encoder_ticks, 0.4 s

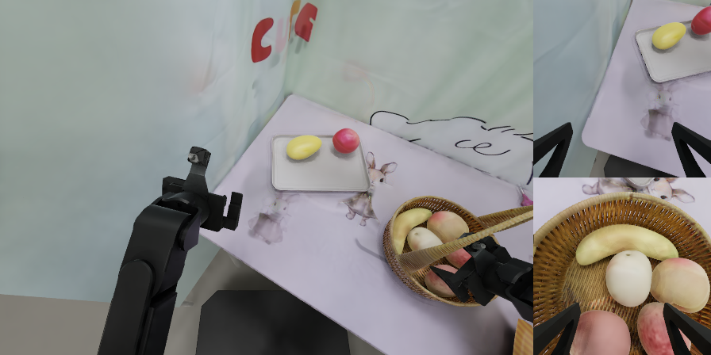R joints 31 69 27 -106 -31 -7 13, 326 -381 100, 54 19 -82, 61 -75 24, 82. L joints -14 -4 -10 125 2 -4 -65, 433 133 210, 69 -18 -71, -25 -97 0, 99. Torso joints 13. Base. Camera 218 24 648, 50 0 -87, 0 -100 0
2400,2835,2354,842,1699,1966,2193,82,1889,2008,1936,3466,2073,2005,1306,99,13,0,0,2048

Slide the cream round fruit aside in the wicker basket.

2396,2832,2358,846,1706,1978,2210,83,1889,2008,1936,3466,2073,2005,1306,99,13,0,0,2048
